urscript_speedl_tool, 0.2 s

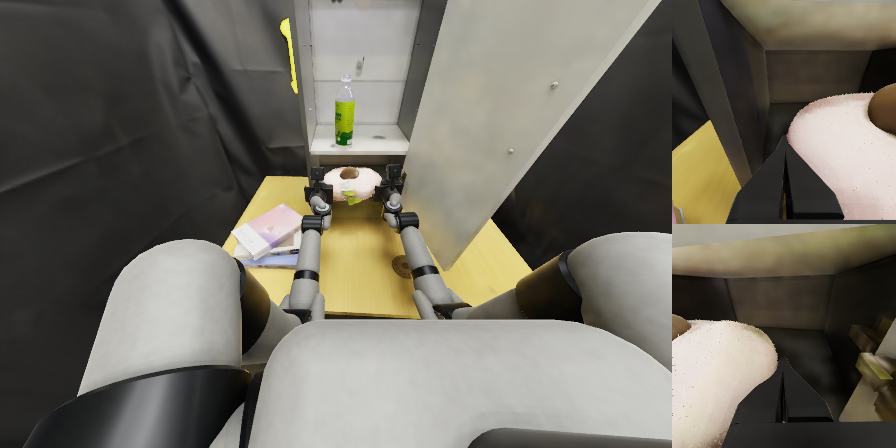R 170 396 643, -18 1 98, 98 0 18, 0. L -55 401 638, 9 2 100, 100 2 -9, 0. Base. Camera 597, 0 70 71, 100 1 0

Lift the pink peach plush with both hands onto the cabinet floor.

speedl(in_tool([0.005, 0.008, 0.067, 0.00, 0.01, 0.00]), a=5) # right
rq_move(255) # right
speedl(in_tool([0.005, -0.011, 0.064, 0.00, -0.01, -0.01]), a=5) # left
rq_move(255) # left
set_base([0.000, 0.000, 0.00])
